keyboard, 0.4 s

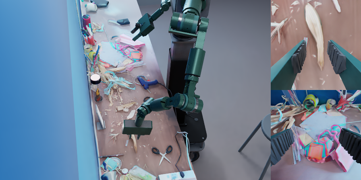R -11 1388 2012, -71 70 -8, -13 -2 99, 80. L -7 1523 1219, -13 96 25, 99 12 6, 38. Base. Camera 1577, 0 69 72, 100 0 0

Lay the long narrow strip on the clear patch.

R> x1 L> a21 r26 w50 i2 q3 l1
